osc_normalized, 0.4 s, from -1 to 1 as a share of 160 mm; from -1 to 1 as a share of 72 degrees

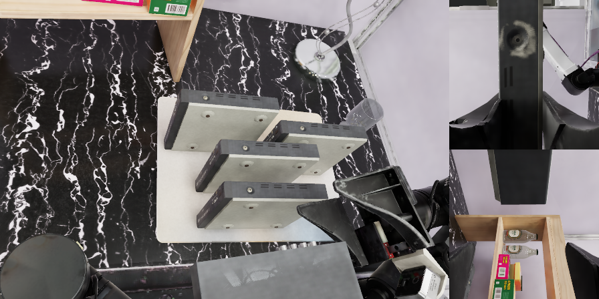R 117 -73 312, -13 99 0, 0 0 100, 87. L -36 89 312, -69 -73 0, 1 0 -100, 33. Camera 5 202 697, 42 -33 -85, -14 -94 29

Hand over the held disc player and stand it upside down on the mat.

[0.005, 0.001, -0.004, 0.000, 0.000, 0.003, -1.00, -0.003, 0.004, 0.006, 0.000, 0.000, 0.000, 1.00]
